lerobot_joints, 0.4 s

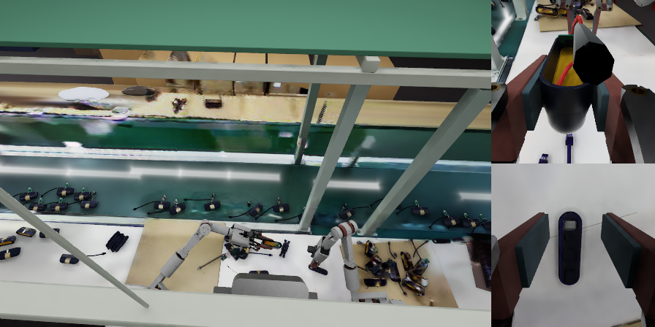R joints 124 -79 -101 -110 31 137 -46, 350 -254 68, 2 9 -100, 96 -29 -1, 40. L joints -101 -83 129 -112 -67 68 50, 391 -46 138, -8 -94 -34, -100 9 0, 28. Camera -102 39 1289, 65 4 -76, 6 -100 0
{"right_j1.pos": 124.3, "right_j2.pos": -79.1, "right_j3.pos": -101.1, "right_j4.pos": -109.8, "right_j5.pos": 30.8, "right_j6.pos": 137.1, "right_j7.pos": -46.2, "right_grip.pos": 52, "left_j1.pos": -100.9, "left_j2.pos": -83.0, "left_j3.pos": 128.7, "left_j4.pos": -112.0, "left_j5.pos": -66.6, "left_j6.pos": 67.7, "left_j7.pos": 50.4, "left_grip.pos": 36}

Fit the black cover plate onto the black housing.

{"right_j1.pos": 123.4, "right_j2.pos": -76.5, "right_j3.pos": -103.6, "right_j4.pos": -110.6, "right_j5.pos": 28.6, "right_j6.pos": 137.7, "right_j7.pos": -45.8, "right_grip.pos": 54, "left_j1.pos": -100.9, "left_j2.pos": -83.0, "left_j3.pos": 128.5, "left_j4.pos": -112.2, "left_j5.pos": -66.9, "left_j6.pos": 67.7, "left_j7.pos": 50.4, "left_grip.pos": 0}
